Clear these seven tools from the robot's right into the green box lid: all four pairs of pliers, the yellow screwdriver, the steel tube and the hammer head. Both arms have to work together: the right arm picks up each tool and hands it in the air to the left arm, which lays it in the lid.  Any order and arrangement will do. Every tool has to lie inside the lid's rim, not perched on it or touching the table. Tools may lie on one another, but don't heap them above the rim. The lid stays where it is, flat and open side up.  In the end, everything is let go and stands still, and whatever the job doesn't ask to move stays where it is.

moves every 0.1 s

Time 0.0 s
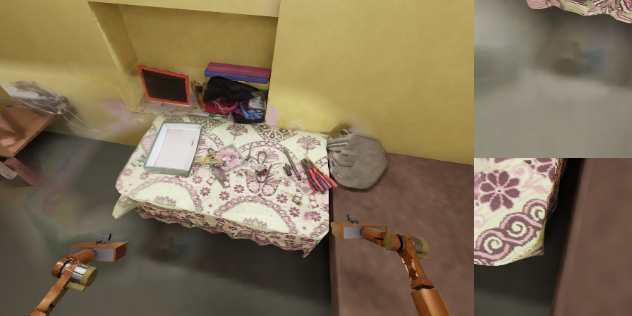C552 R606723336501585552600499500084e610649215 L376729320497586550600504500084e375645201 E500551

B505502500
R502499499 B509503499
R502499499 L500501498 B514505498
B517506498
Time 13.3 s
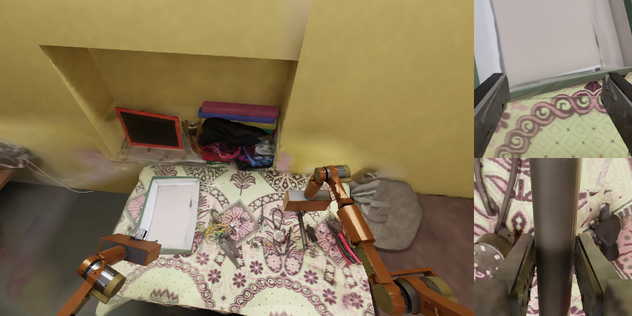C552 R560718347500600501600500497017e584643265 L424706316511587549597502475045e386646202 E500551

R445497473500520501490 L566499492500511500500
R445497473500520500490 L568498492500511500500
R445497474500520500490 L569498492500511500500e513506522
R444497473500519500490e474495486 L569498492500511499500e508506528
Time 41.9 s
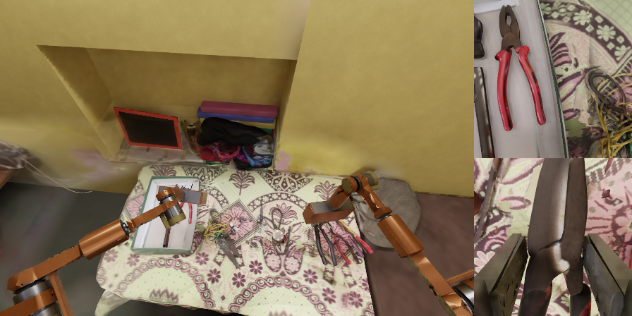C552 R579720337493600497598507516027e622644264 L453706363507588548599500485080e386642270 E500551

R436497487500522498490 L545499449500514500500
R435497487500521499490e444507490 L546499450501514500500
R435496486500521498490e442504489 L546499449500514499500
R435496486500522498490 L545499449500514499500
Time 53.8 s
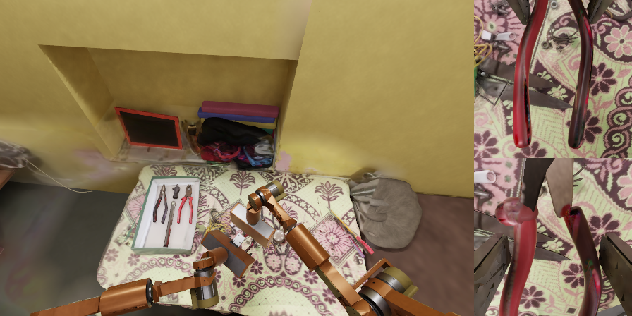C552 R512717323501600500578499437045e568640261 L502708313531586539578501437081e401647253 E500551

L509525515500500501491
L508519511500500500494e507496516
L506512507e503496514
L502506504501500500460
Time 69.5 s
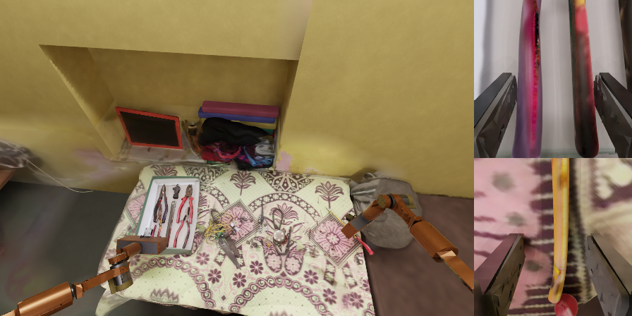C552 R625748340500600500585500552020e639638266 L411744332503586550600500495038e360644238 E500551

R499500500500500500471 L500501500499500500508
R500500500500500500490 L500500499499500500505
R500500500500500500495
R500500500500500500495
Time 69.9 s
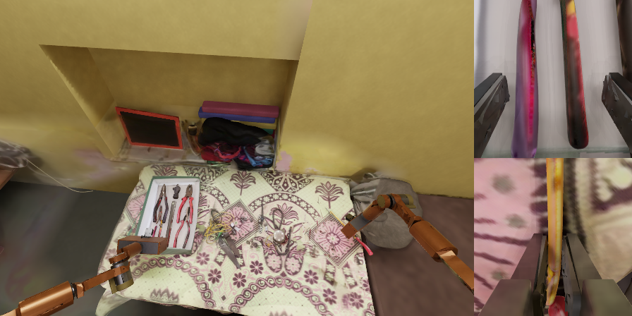C552 R625748341500600500585500552006e639638266 L412744332503587550600499494046e360644238 E500551

R500500500500500500495
hold
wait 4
R500493500 L500492500
R500487500 L500484500
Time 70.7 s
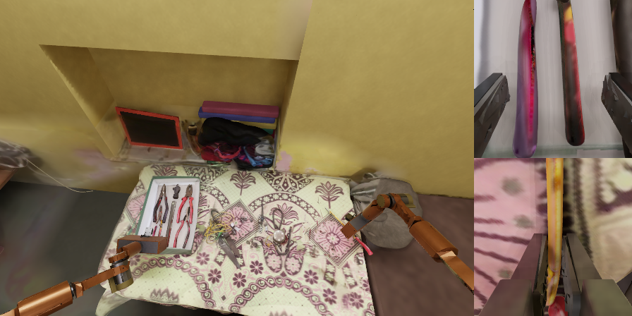C552 R624747341500600500585500552006e640638265 L412742332503587550600499494046e359643238 E500551

R500473500 L500471500
R501460500 L500460500
R493450498501503500495 L503452499
R483445497501506500495 L506448498500501500500
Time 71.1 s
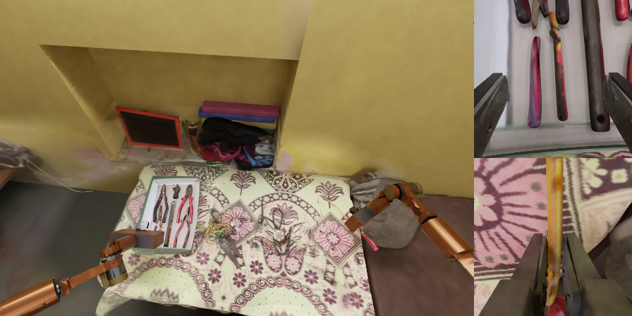C552 R621729340500600501587500549006e645637261 L413724332503587550600500494046e354641237 E500551

R464459494500511500495 L517452495500504500493
R449474492500515500495 L527456493501506500493e506503498
R440488490500517501495 L539467490501508500500e517508499
R438495490500518501495 L547477488500508500500
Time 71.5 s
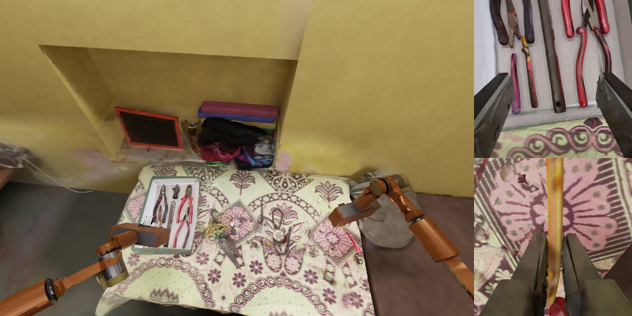C552 R604719337500600501595500530006e639640260 L423708329507586550599500486040e354641237 E500551

R437497490500518500495 L552488488500509500500
R436497491500517500495e449514496 L555494488500510499500
R436497491500517501495e447512495 L554497487500511499500
R436498489500518501495 L552498487500510500500
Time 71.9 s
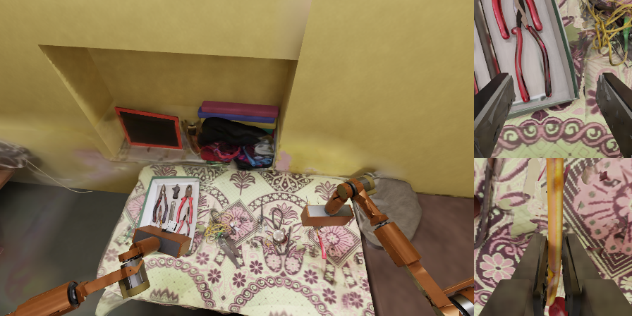C552 R574718333500600500600500499006e616646259 L448706322515587548595500470040e367645241 E500551

R436497489500519501495 L554498486500510500500e535509503
R436497490500518501495 L555498487500511500500e536508502
R436497490500518500495 L555498487500510500500
R436497490500518500495 L555497487500510500500
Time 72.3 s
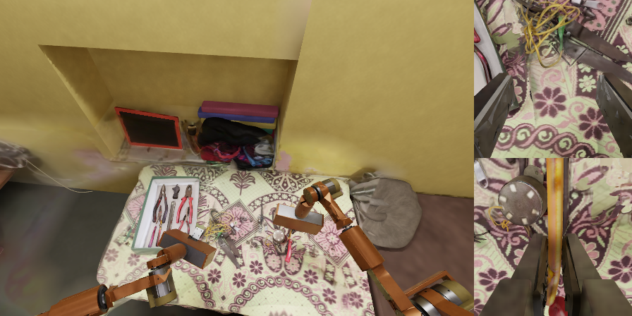C552 R548717329500600500595500470006e595647258 L471705316522587545590500456040e381648243 E500551

R436497490500518501495 L554497486500510499500
R436497490500518501495 L554498486501510499500
R440497490500517500495 L551498487501510500500
R443496491500515500495 L548497489500509500500
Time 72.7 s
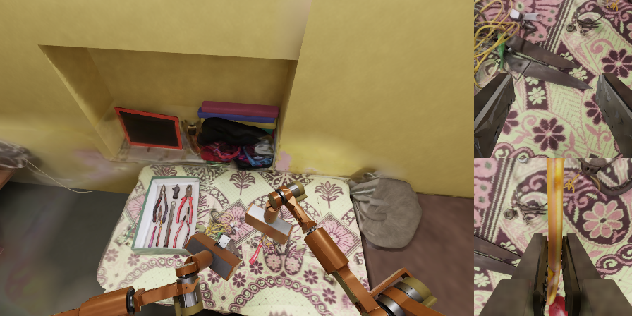C552 R523716324500600500584500446006e576644258 L492705310528587542582501443040e393649247 E500551

R457497493500511501495 L535498492500507500500
R469497496500508501495 L526498494500505500500
R484498498500504500495 L513499497
R495499500e501499505 L504499499
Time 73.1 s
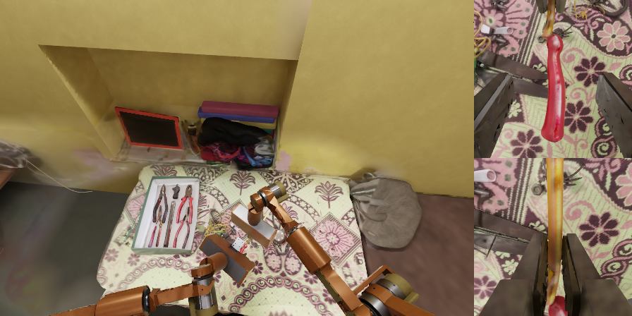C552 R512716323499600500578501438006e567641258 L502704308531586540579500438040e400648249 E500551

Re505501504
hold
hold
hold
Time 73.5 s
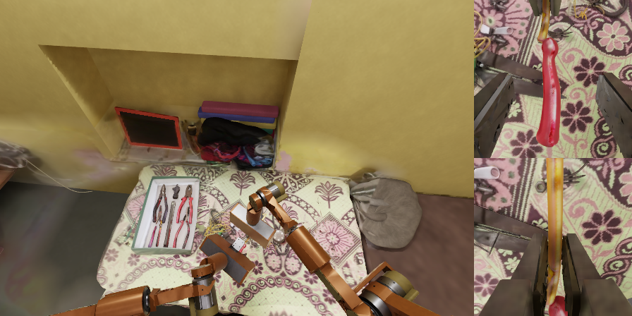C552 R511715323499600500578501438006e568641259 L502704308531586540579500438040e400648249 E500551

hold
hold
L502508505
L503515508
L505520511500500499490
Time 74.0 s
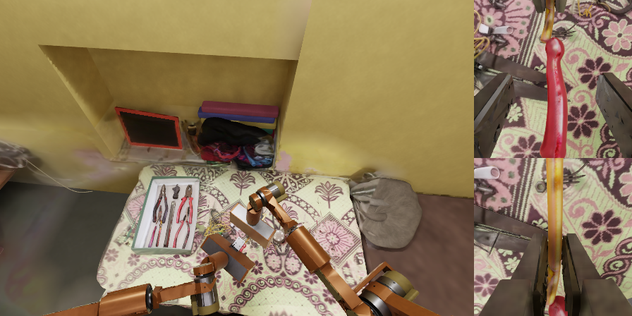C552 R511715323499600500578501438006e568641259 L502709310530587540578501438037e401648250 E500551

L507524512500500499490e504497514
L506519510500500500494e503496515
L504512507
L502505504500500500470
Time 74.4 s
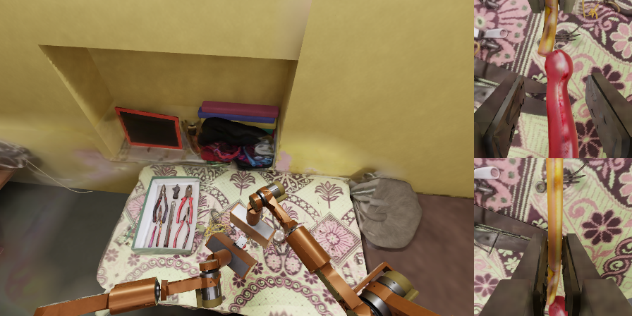C552 R511715323499600500578501438006e568641259 L504715313531587540578501438029e403647254 E500551

L501501501500500500471
L501499500500500500489
L500500500500500500489
L500500500500500500489
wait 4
R500500500500500500520
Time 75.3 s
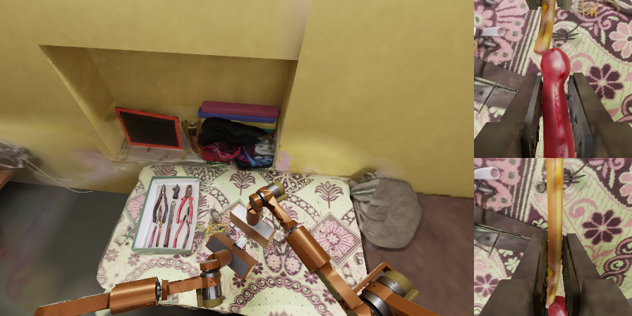C552 R511715323499600500578501438006e568641259 L504716313531587539579500438011e403647254 E500551

R501500500500500500520
R500500500500500500509
hold
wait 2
R501485501
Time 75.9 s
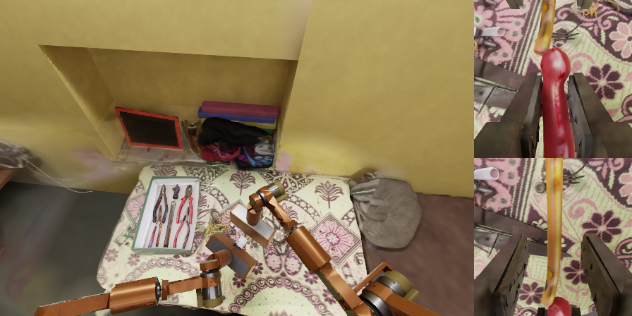C552 R512714323499600500578501438026e569641259 L504716313531587539579500438011e403647254 E500551

R503471503
R526471502503494499540 L494500495
R548476500506487498540 L488500489
R564490497507484497540e559519487 L471501492500496501490e476502493
